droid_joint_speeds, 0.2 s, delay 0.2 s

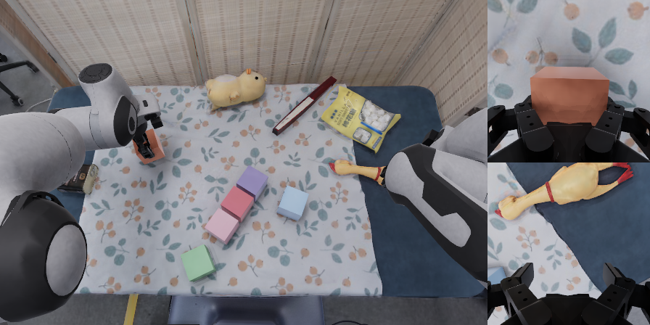R joints -21 -10 2 -145 0 135 -31, 419 -394 195, 0 -1 -100, -55 -84 1, 85. L joints 2 27 3 -113 -3 140 28, 610 302 80, -1 -1 -100, -92 -40 1, 65. Camera 201 -17 873, 40 2 -91, 1 -100 -2

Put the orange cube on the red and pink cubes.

[0.00, 0.00, 0.00, 0.00, 0.00, 0.00, 0.00, 0.00, -0.39, -0.54, -0.02, -0.60, 0.07, 0.08, -0.96, 0.71]
